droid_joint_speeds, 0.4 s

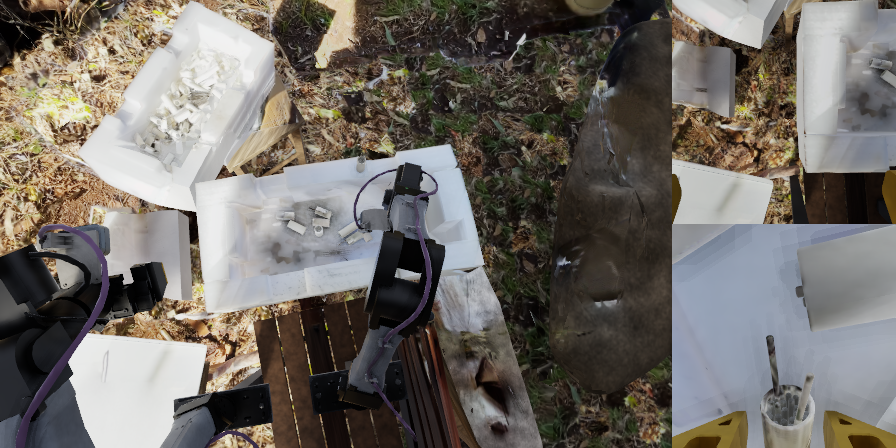R joints -23 129 79 -39 7 -104, 352 -326 12, -4 -13 -99, 99 -17 -2, 32. L joints 12 77 98 -84 6 11, 275 194 385, 47 0 -88, 0 -100 0, 93. Camera 167 -130 973, 23 -3 -97, -16 -99 0

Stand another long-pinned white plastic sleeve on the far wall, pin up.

[0.00, 0.00, 0.00, 0.00, 0.00, -0.01, 0.69, 0.00, 0.00, 0.00, 0.00, 0.00, 0.00, 0.00]
